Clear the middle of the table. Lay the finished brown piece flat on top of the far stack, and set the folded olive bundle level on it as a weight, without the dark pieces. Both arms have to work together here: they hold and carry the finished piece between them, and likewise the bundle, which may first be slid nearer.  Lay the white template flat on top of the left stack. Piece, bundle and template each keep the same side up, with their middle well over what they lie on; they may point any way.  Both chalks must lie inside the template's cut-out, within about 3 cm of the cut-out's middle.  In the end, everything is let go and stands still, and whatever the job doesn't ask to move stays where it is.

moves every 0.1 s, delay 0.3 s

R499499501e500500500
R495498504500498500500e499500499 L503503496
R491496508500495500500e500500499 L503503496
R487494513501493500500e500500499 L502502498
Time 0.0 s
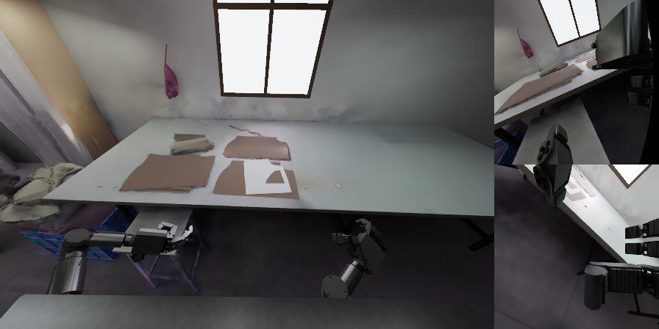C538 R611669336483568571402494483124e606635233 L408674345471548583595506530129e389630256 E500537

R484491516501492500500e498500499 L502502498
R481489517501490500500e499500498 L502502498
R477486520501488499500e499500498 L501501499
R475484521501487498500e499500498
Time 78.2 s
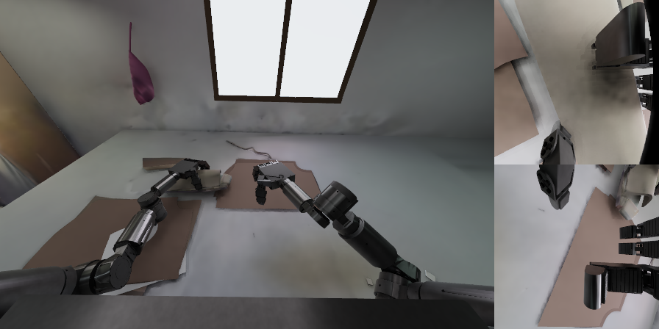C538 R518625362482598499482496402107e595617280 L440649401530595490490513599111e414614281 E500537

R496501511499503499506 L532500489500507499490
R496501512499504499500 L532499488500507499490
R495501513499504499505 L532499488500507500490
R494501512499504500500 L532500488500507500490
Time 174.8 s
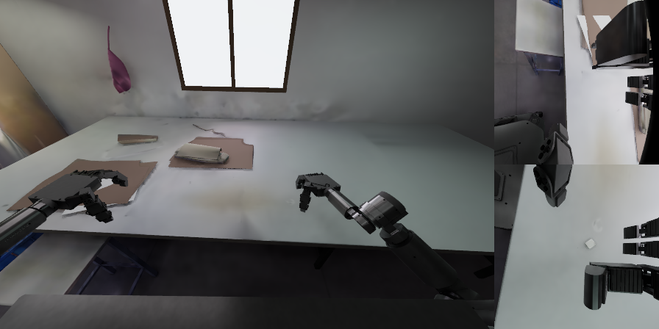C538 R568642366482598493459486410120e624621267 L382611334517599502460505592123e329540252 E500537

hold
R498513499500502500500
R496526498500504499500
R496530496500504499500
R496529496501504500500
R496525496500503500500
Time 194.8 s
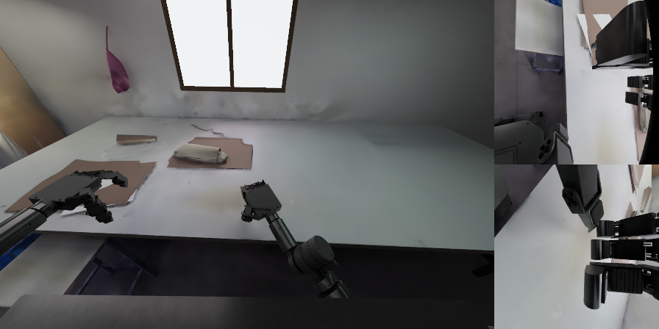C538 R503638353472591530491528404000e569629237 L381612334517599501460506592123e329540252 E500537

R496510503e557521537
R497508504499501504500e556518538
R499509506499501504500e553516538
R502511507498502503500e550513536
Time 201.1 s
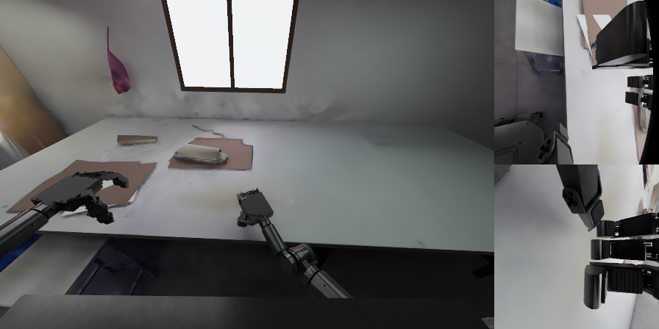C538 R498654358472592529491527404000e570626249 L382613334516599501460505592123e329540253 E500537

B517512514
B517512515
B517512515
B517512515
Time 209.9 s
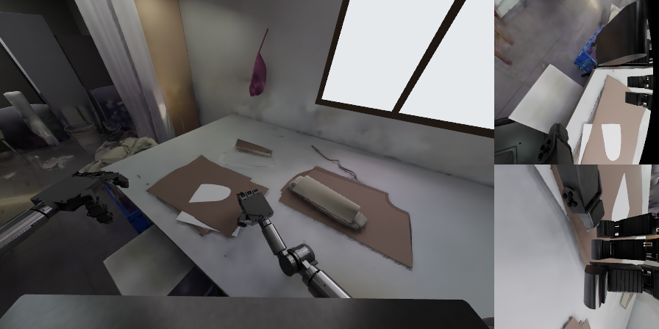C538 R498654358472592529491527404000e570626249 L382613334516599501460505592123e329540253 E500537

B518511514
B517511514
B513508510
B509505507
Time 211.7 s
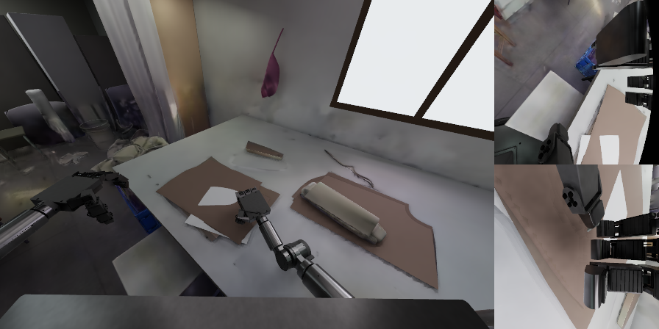C538 R496657363472592528490526404000e566622254 L382613334516599501460505592123e329540253 E500537

R498502505e491492504
R499501503e491494500
R498501502
R498503502
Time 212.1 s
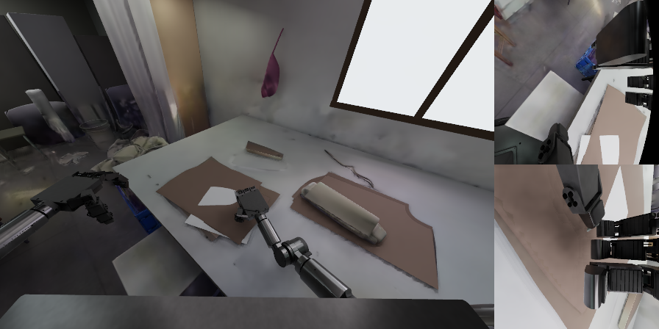C538 R495658365472592527490525404000e565620258 L382613334516599501460505592123e329540253 E500537

R499502503
R499502503
R499502502499500499500
R499502502
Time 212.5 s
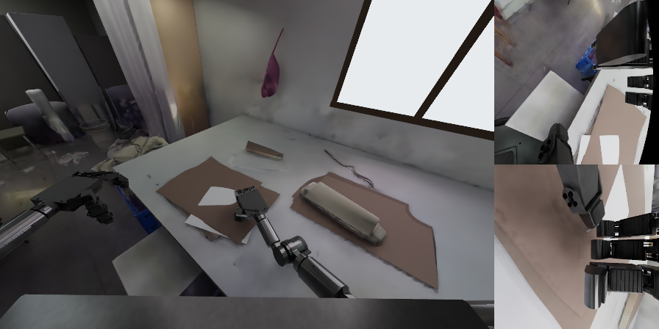C538 R495659366472592527490525404000e563618260 L382613334516599501460505592123e329540253 E500537

R499502502
R499502502
R500502501
R500502501
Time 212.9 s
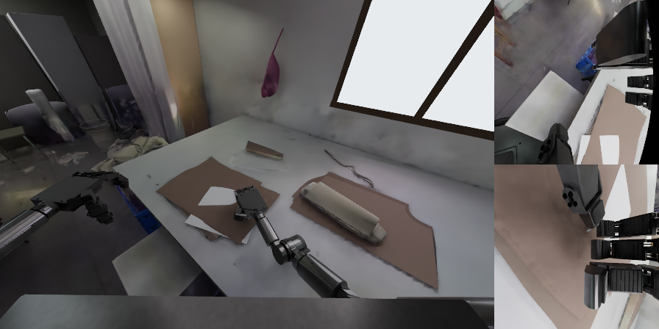C538 R494660367473593526490524403000e562616262 L382613334516599501460505592123e329540253 E500537

R500502501
R499502501
R499502501
R500502501
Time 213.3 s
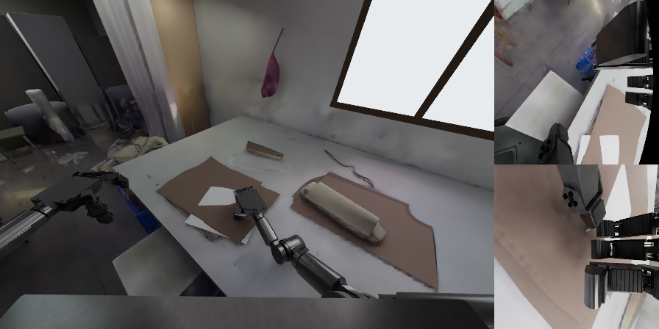C538 R494660367473593526490524403000e562615264 L382613334516599501460505592123e329540253 E500537

R500502501
R500502501
hold
R500500501500500500514
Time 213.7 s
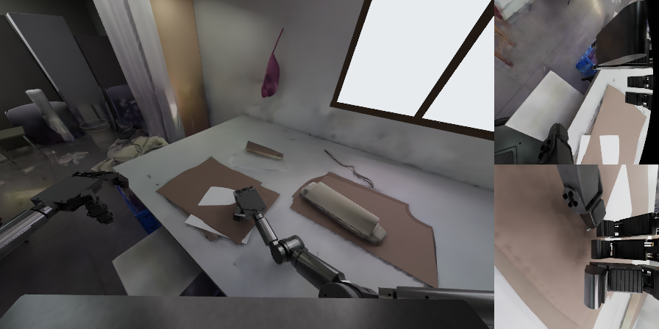C538 R493661368473593526490524403000e563613267 L382613334516599501460505592123e329540253 E500537

R500501501500500500508e499495505
Re499495504
hold
hold
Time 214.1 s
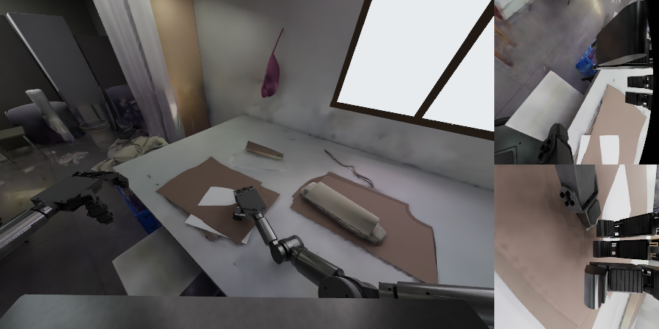C538 R493661368472592527490525404003e563612269 L382613334516599501460505592123e329540253 E500537

hold
hold
R500500500500500500505
R500500500500500500505
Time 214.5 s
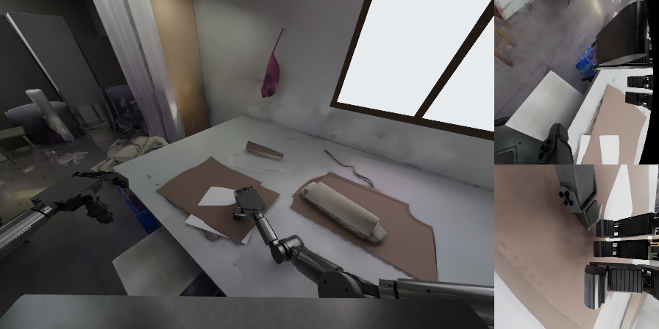C538 R494661368473593526490524404006e563611270 L382613334516599501460505592123e329540253 E500537

hold
hold
hold
hold
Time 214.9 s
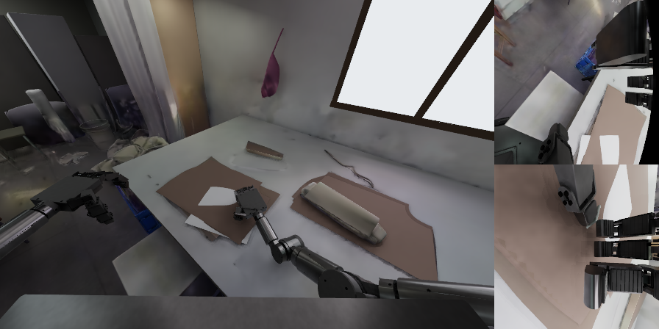C538 R494661369473592527490525404008e563611270 L382613334516599501460505592123e329540253 E500537

R500500500500500500506
R500500500500500500506
hold
hold
hold
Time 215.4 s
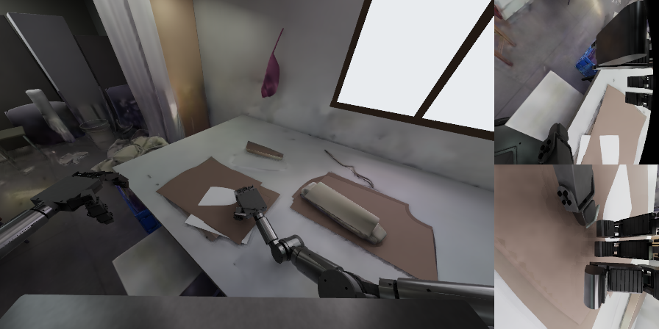C538 R494661369473592527490525404012e563611270 L382613334516599501460505592123e329540253 E500537

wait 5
R501500497500500500505
R502499494500500500505
R502500492500500500505
R502500493
R503500493500500500506
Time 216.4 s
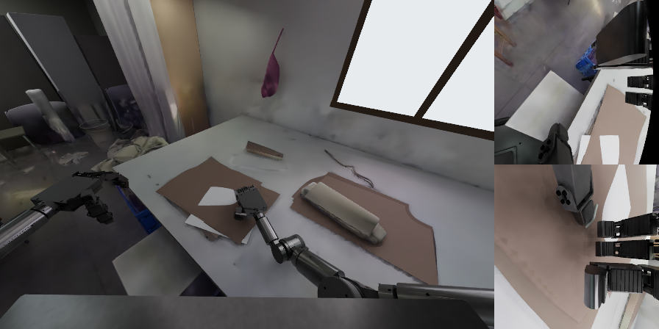C538 R494660368472592527489525404016e562613267 L382613334516599501460505592123e329540253 E500537

R503500492500500500505
R502494492500500499507
R502488493500500499505
R503480493499500500511
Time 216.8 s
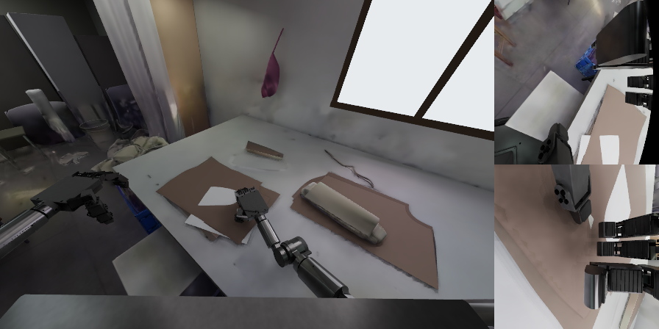C538 R495660366472592527490525404022e561617259 L382613334516599501460505592123e329540253 E500537

R503474491497500499510e506512479
R504465489496500498519
R505464484494500499516
R506462484493500498522
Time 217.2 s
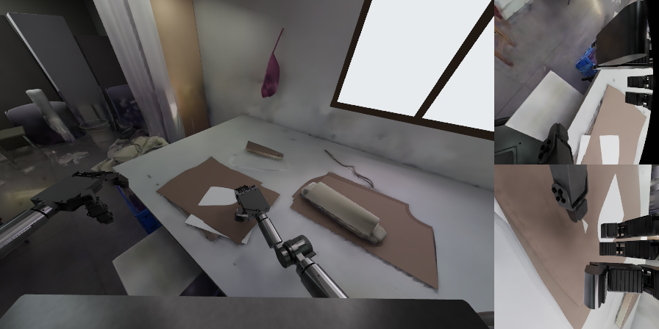C538 R496652362473593526490524403034e561621250 L382613334516599501460505592123e329540253 E500537

R505461484493500498517
R503478491496500499507
R500496497
hold
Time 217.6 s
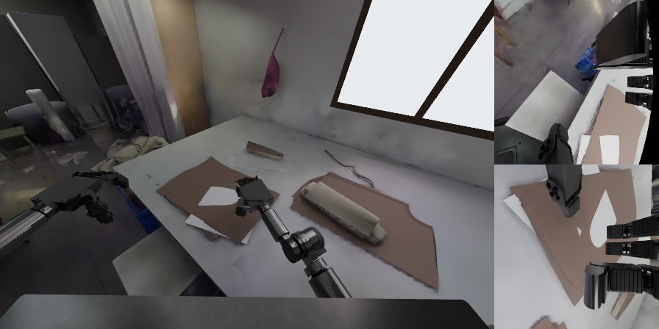C538 R498638357475595519491517402060e563624244 L382613334516599501460505592123e329540253 E500537

hold
hold
hold
hold
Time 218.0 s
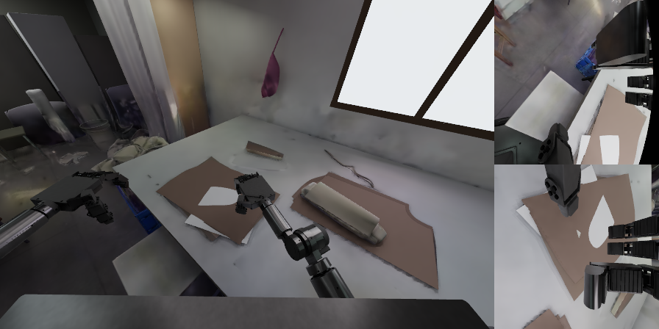C538 R498632354476596516491514401066e562624243 L382613334516599501460505592123e329540253 E500537

hold
hold
hold
hold
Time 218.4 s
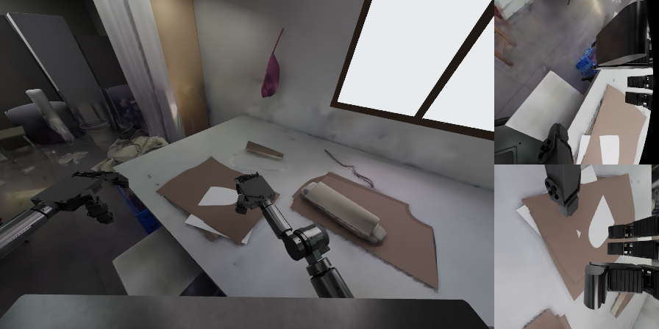C538 R498632354476596516491514401067e562624243 L382613334516599501460505592123e329540253 E500537

hold
hold
hold
hold
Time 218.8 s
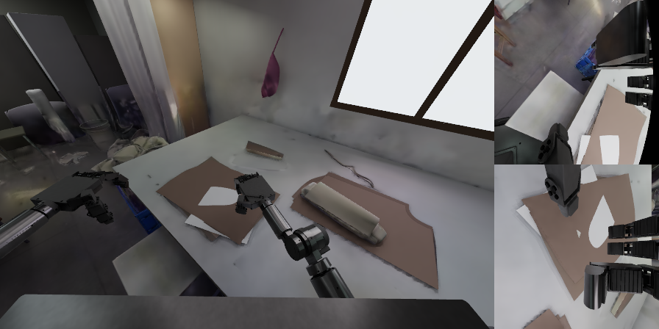C538 R498632354476596516491514401067e562624243 L382613334516599501460505592123e329540253 E500537

hold
hold
hold
hold
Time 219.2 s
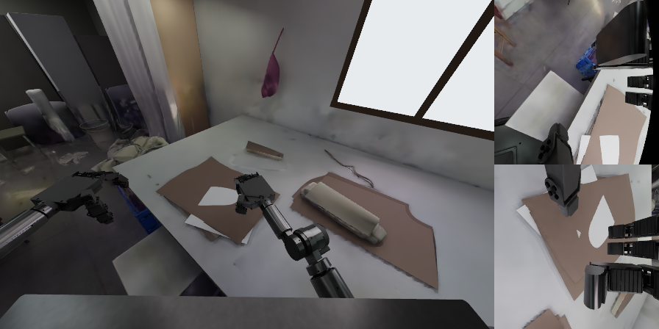C538 R498632354476596516491514401067e562624243 L382613334516599501460505592123e329540253 E500537

done
